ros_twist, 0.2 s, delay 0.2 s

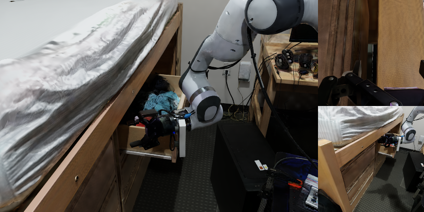R 663 -37 853, 71 71 -5, 4 4 100, 88. Camera 276 618 1414, 33 -79 -51, -92 -39 0

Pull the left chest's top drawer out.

twist: {linear: {x: -0.018, y: -0.101, z: -0.160}, angular: {x: 0.00, y: 0.02, z: -0.50}}
gripper: {position: 0.088}
